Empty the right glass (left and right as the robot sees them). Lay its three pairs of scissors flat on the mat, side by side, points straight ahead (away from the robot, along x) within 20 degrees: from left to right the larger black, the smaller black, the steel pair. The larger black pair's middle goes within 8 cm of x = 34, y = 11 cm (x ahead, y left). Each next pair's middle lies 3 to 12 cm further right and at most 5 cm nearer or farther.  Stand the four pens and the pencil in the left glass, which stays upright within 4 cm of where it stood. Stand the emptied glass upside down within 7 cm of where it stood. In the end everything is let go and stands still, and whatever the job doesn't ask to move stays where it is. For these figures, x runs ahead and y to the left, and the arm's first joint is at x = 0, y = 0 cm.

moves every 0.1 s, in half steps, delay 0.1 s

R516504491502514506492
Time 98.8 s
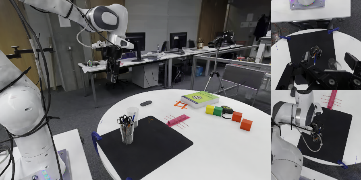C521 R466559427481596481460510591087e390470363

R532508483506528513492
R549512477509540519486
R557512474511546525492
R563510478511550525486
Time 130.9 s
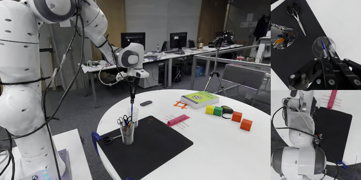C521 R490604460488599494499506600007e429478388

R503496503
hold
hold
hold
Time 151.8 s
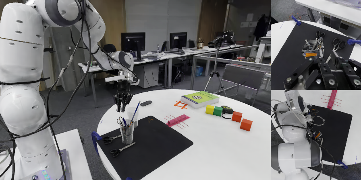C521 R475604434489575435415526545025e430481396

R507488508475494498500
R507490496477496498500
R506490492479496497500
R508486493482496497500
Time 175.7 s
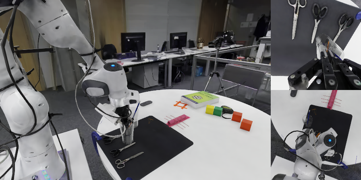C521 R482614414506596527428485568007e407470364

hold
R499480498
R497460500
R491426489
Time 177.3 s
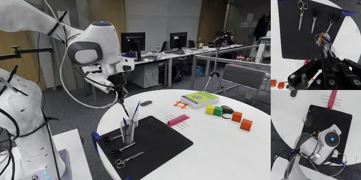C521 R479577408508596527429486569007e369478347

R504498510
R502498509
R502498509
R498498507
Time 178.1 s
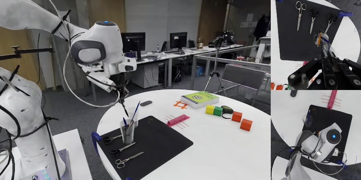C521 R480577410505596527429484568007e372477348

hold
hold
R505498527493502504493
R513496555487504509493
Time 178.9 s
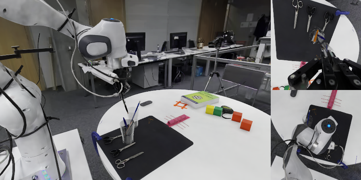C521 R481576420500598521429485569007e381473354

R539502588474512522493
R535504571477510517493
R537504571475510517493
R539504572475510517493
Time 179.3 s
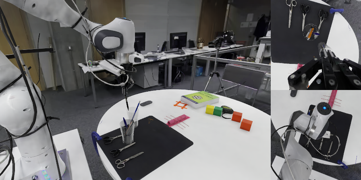C521 R483575431492599514432484572007e392470362

R542500583472512519493
R538500568475510514493
R541504573475510514493
R543506574473512515493
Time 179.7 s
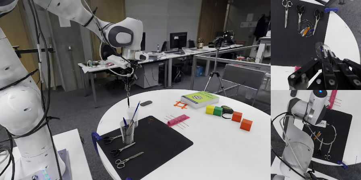C521 R486575443483598504435486575007e407470372

R542506580472512516493
R545516583472512516493
R546530584471510515493
R541554560477508510493
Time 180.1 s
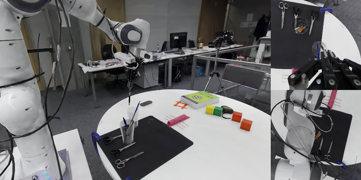C521 R488575453475597496439487578007e418473380

R534574539483508504493
R521588519487508500493
R513594510490506498493
R512590508492506494493
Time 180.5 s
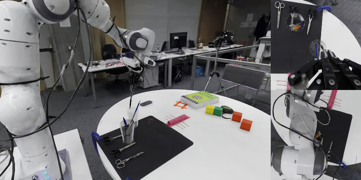C521 R490586459468594490440488579007e430478389

R507590508493506492493
R502584506495506491493
R503576503495504491493
R503564500495504491493
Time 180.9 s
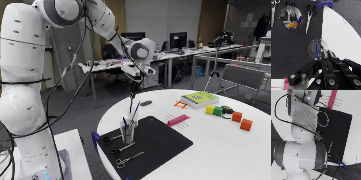C521 R490598461468594490441488580007e434481392

R504554499496504490493
R506538498496504490493
R506534498496504490493
R506530498495504491493
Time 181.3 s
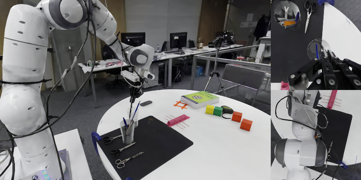C521 R489604461468594490441488580007e436483394

R507530496495504491493
R507532496495504491493
R507532496495506491493
R507532496495506491493
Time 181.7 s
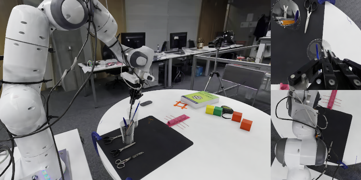C521 R489607461468594490441488580007e437483394

R506528498495504491493
R506522498496504490493
R506516498496504490493
R507512496496504490493
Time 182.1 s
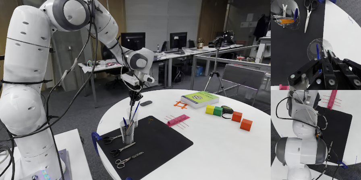C521 R489609461468594490441489580007e437484395

R506510495495504491493
R506510495495504491493
R505508496496504493493
R503506497
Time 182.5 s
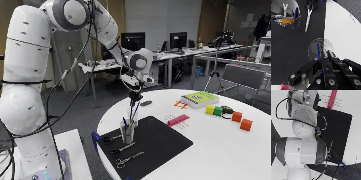C521 R489610461471595489441492581007e437484395

hold
hold
hold
hold
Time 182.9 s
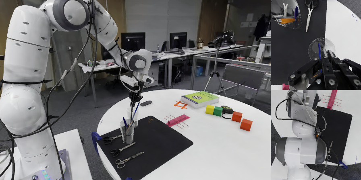C521 R490610461472595488442493581007e437484395

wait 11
R499500498501500502517
R499500498501500502517
R497500500501500502517
R497498500501498502508
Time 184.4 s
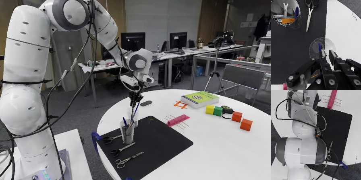C521 R490610461472595488442493581024e437484395

hold
hold
hold
hold
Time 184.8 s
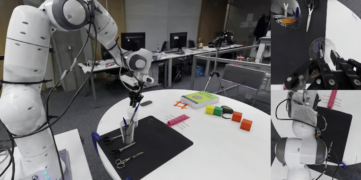C521 R490610461472595488442493581024e437484395

hold
hold
hold
R507472505
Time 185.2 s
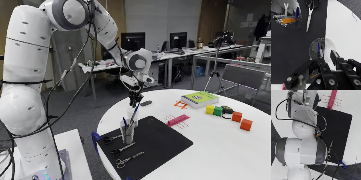C521 R490610461472595488441492581024e437484395

R515444508
R501440483500504487500
R482448458498508473500
R474466451496508474500
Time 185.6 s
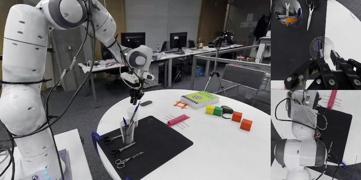C521 R491604460475596490442493581024e433481392

R461480433494510466500
R457484426495512457500
R465490438496512461500
R458486430497512460500
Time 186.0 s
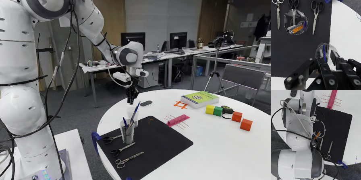C521 R485601451489599488444504583024e421475385

R459482427497512457500
R468484438499510462500
R466484442500510463500
R470484450501510465500
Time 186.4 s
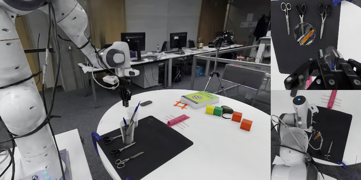C521 R480600441505599487449514585024e409471377

R474488454501510467500
R480488464502508472500
R488496474502506477500
R496504480503504482500
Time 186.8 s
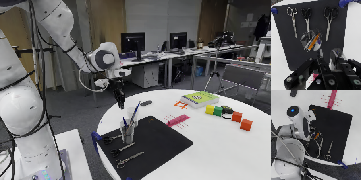C521 R476599434517597485454521586024e401470371

R501508486503504485500
R505512490504504486500
R508510493502504487500
R508510493502504487500
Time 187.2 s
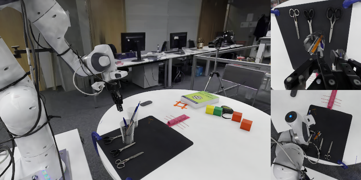C521 R475601431521597485456523587024e398470369

R507508496502504487500
R507504499504502489500
R508500503503502492500
R508496506503502492500
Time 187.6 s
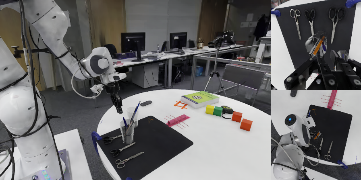C521 R475603429523596485457524587024e397470369

R508494509502502493500
R509494511502502493500
R509494511503502495500
R508496509
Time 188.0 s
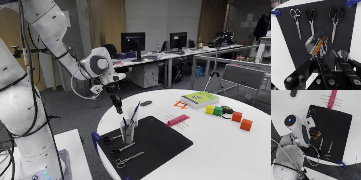C521 R475603430525596485458524588024e397470369

R507496508
R504498505
hold
hold
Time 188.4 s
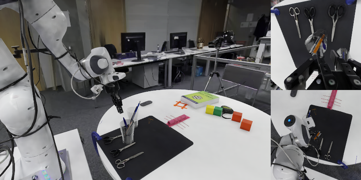C521 R476603430526596486459524588024e397470369

hold
R507518499506498500500
R515538495510498502500
R515554493508498503500
R514566488504500505500
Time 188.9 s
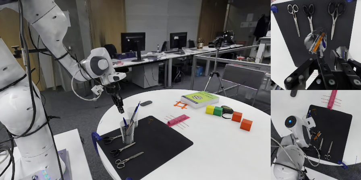C521 R477604430528596490458522588024e399470370

R509560492
R505552496
R503538500
R503526503
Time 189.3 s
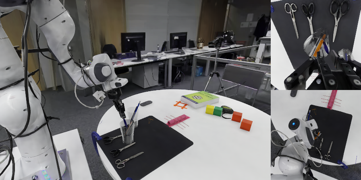C521 R479611429527596490458521588024e403470373

R503516503
R504512505
R504510505
R504510505
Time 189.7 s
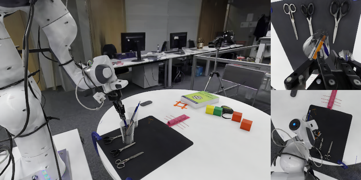C521 R479612429526596490458521589024e405470374

R503508503
R503508503
R501504502
hold
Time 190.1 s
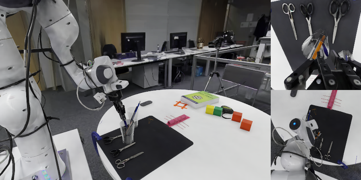C521 R479613429525596490458520589024e407470375

hold
R500498497500500500489
R500498497502500499489
R499498498500498500492
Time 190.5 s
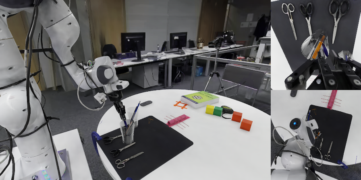C521 R479613429525596490458520589012e407470375

hold
hold
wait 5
R497498497500500500487
R497498497500500500487
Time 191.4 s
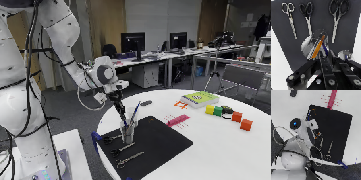C521 R479613430525596490458520589011e407470375

R499498498500500500489
R499498498500500500492
R499498498500500500492
R499498498500500500492
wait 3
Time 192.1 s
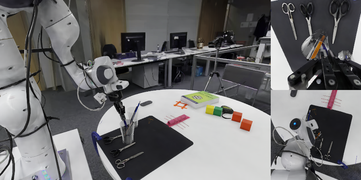C521 R479613429525596490458520588008e407470374

hold
R500478497
R500458497
R493422498
R485394497
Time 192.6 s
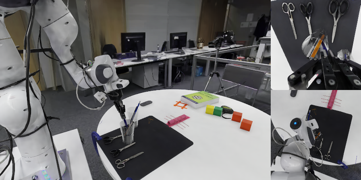C521 R479610430524597491458519589008e402470371

R480366499
R480350499
R486338496
R493336495
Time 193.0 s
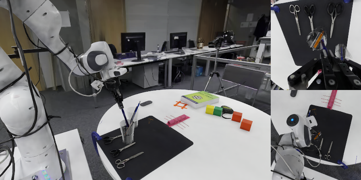C521 R476590430525596491457519588008e389471362

R498382494
R499432496
R500474497
R502498499495502504492
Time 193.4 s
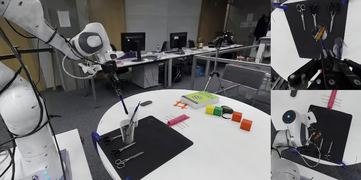C521 R476575430527596493457519588008e380473353

R503502500495502504492
R503502500495502504492
R504502502
R505500503
